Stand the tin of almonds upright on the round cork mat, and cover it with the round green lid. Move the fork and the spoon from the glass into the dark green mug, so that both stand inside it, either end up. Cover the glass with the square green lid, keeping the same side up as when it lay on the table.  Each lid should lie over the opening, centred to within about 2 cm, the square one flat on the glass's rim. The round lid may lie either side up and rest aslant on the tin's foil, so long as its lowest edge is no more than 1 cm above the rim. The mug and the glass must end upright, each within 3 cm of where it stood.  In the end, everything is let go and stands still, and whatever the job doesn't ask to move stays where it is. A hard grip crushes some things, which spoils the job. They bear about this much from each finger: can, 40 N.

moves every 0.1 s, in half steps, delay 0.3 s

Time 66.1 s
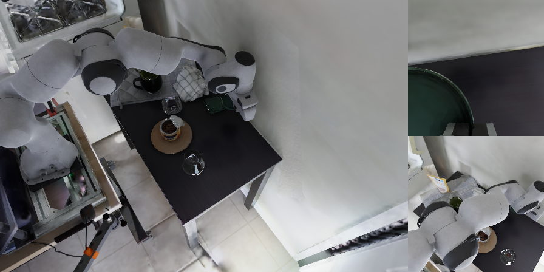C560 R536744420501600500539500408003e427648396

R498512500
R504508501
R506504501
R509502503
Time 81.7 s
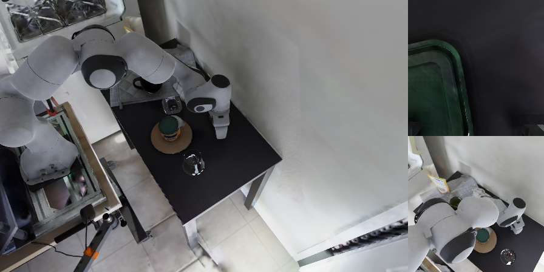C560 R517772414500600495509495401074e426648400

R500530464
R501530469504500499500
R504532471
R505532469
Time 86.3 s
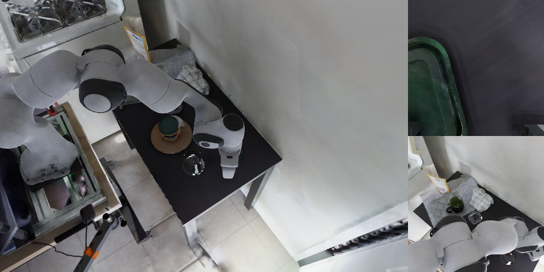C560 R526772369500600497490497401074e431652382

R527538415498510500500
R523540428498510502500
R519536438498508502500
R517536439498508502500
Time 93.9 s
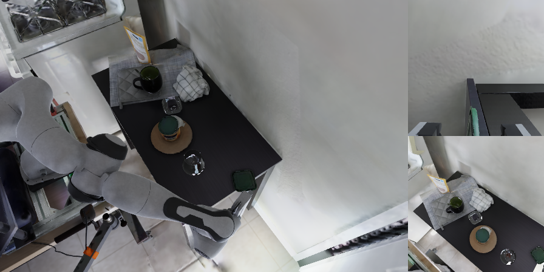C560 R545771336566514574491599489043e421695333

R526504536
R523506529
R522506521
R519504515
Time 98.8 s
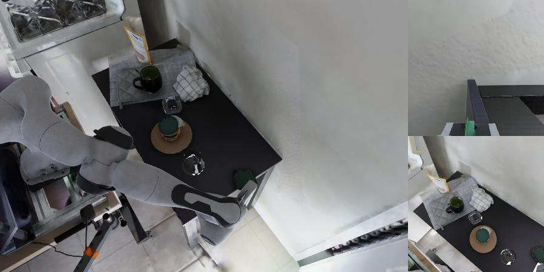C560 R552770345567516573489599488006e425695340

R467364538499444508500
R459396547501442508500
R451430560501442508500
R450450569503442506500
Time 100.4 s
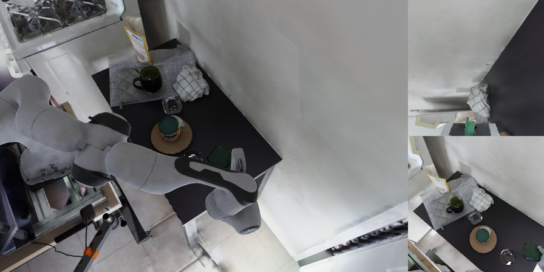C560 R526736364491520598502598481006e427678340

R405480517509480503500
R419494523507484503500
R435504526506486501500
R446512529504488501500
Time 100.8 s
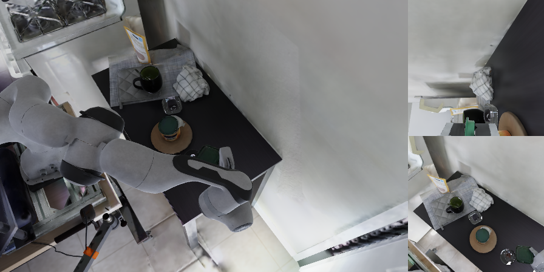C560 R515736365482517597503598483006e425668338

R458514527504490501500
R467510523502492502500
R475504520502494500500
R480500515500494500500
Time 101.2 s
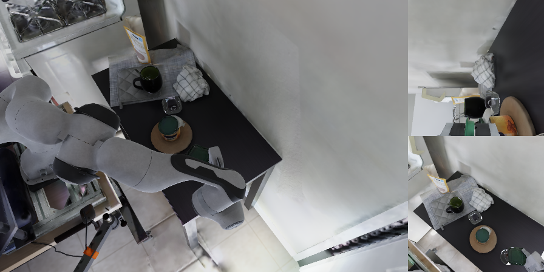C560 R506739367478515596503599485006e424663337

R486498512
R491498509
R495500507
R497502507
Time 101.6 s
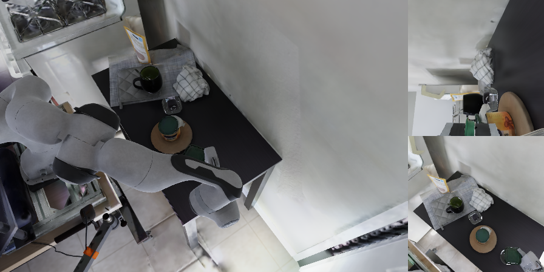C560 R502743370476513596502599487006e424663337

R497500509
R500498510
R500496510
R502494510
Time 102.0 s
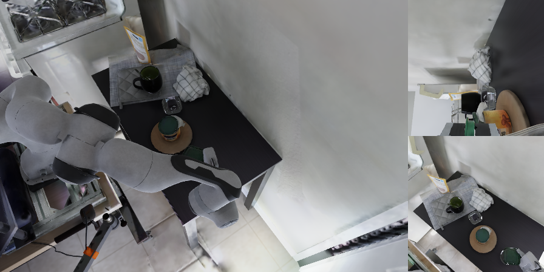C560 R501745370476514596502599486006e424663337

R502494510
R502494510
R502494510
R501494508
R501494504
R500494500
R501496496
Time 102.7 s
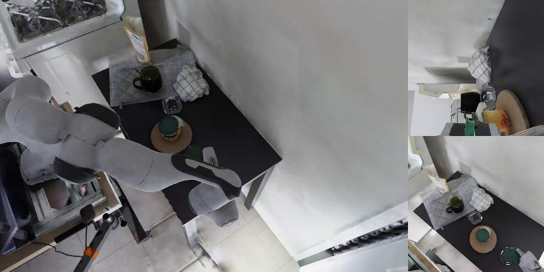C560 R501745371475514596502599486006e424663337

R501498494
R501500496
hold
hold
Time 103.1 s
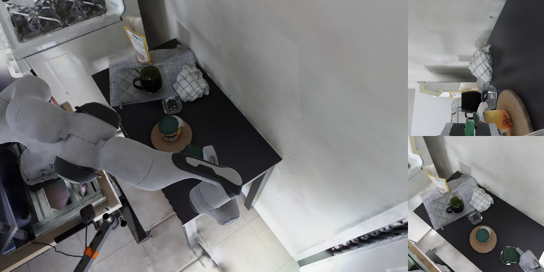C560 R501744371474514595503599486006e424663338

hold
hold
R500502500502500500527
R500502500502500500527
R500502500502500500518
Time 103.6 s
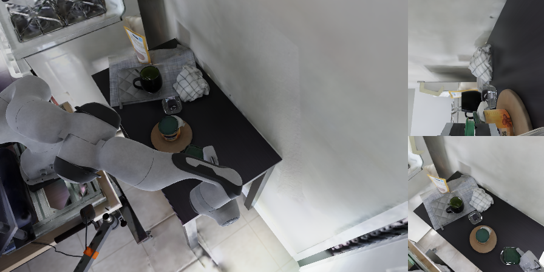C560 R501744371474514595503599486006e424663338

hold
hold
hold
hold
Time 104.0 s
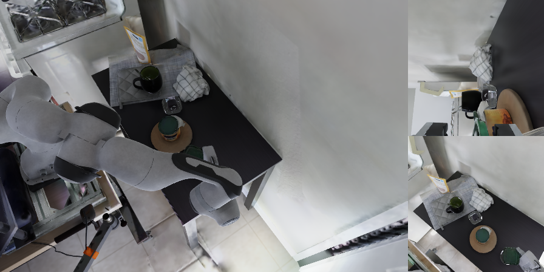C560 R501744371473514595503599486032e424663338

hold
R512498484
R519498469
R532494444
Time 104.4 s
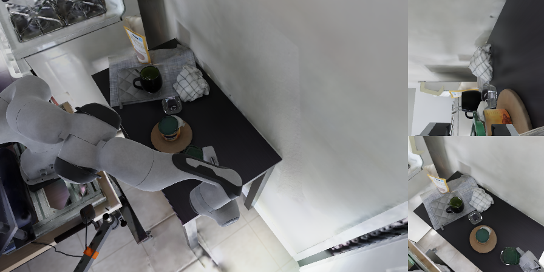C560 R501744371473514595503599487030e424664337

R541494427
R540474423494502503500
R536458423490502502500
R534436424484502501500
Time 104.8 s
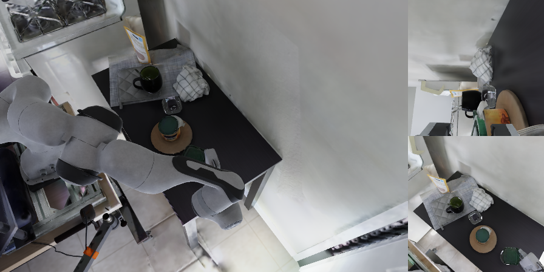C560 R503743367473513595505599487030e424667337

R534416424482502499500
R526432447484500501500
R515458469488500502500
R507482491492500503500
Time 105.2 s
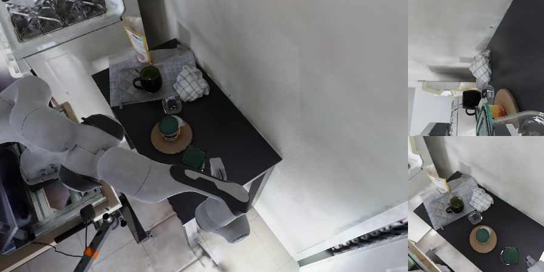C560 R508738355474517595506599484030e424673335

R502496502497500505500
R501500504497500507500
R501498504497500507500
R503498504
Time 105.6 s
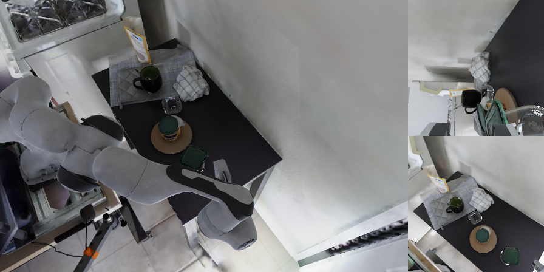C560 R511731349475522594508598480030e424673334

R503498504
hold
hold
hold
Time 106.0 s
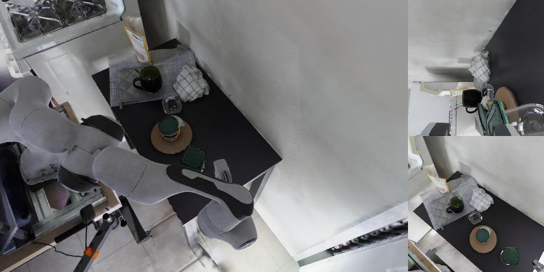C560 R511731350474522594506598479030e424673335

hold
hold
hold
hold
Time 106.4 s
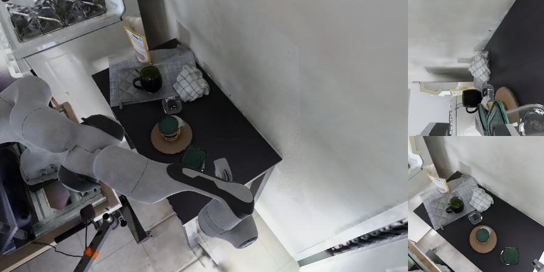C560 R511731350474522594505598479030e424673335

hold
hold
hold
hold
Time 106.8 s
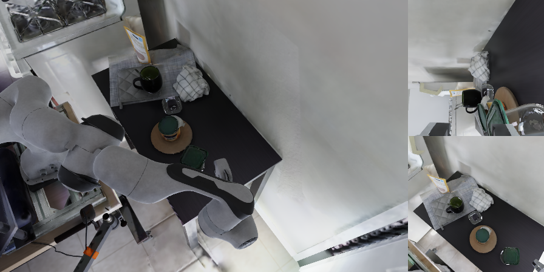C560 R511731350474522594505597478030e424673335

hold
hold
hold
hold
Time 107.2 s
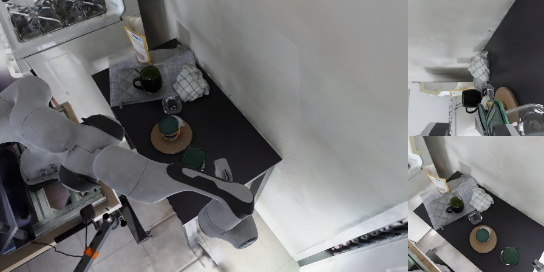C560 R511731350474522594505597478030e424673335

hold
hold
hold
hold
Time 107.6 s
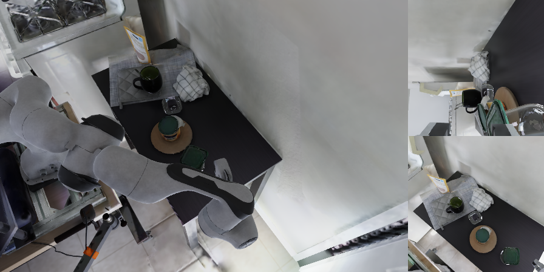C560 R511731350474522594505597478030e424673335

done
